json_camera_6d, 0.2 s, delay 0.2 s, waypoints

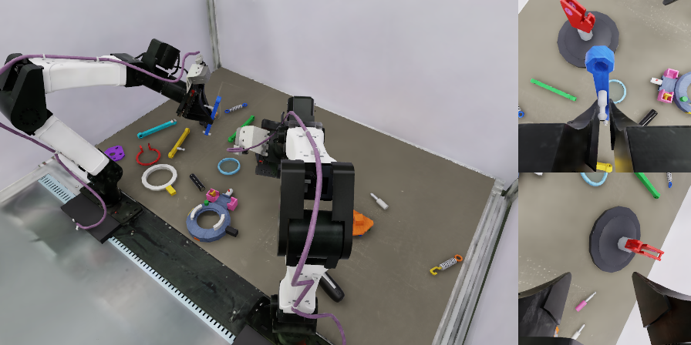R 58 -43 896, -36 7 93, 12 -99 12, 85. L -136 -154 959, 87 40 30, -13 76 -64, 11. Camera 776, -1 -68 -73
{"right": {"position": [0.058, -0.043, 0.896], "rotation": [-0.927, -0.156, -0.342, 0.121, -0.985, 0.121], "gripper": 0.085}, "left": {"position": [-0.136, -0.154, 0.959], "rotation": [0.478, -0.514, -0.713, -0.131, 0.761, -0.636], "gripper": 0.011}}

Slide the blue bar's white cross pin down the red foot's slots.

{"right": {"position": [0.078, -0.073, 0.937], "rotation": [-0.721, -0.428, -0.544, 0.354, -0.904, 0.242], "gripper": 0.085}, "left": {"position": [-0.141, -0.190, 0.968], "rotation": [0.293, -0.540, -0.789, -0.016, 0.823, -0.568], "gripper": 0.000}}
